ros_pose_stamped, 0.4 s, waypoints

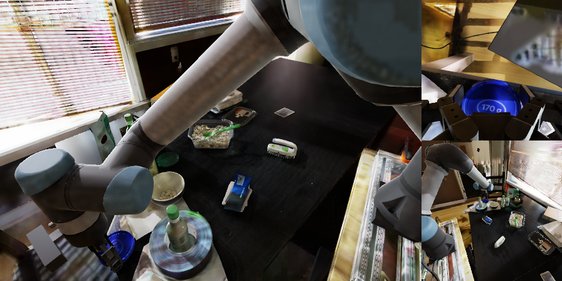R 544 474 35, -1 0 -100, 100 -1 -1, 77. Camera 191 499 542, 50 -63 -60, -80 -60 -4
pose: {position: {x: 0.5443, y: 0.4743, z: 0.0346}, orientation: {x: -0.711, y: -0.703, z: 0.002, w: 0.004}}
gripper: {position: 0.0775}

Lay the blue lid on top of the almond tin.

pose: {position: {x: 0.6569, y: 0.3848, z: 0.1030}, orientation: {x: -0.527, y: -0.850, z: 0.000, w: 0.004}}
gripper: {position: 0.0581}
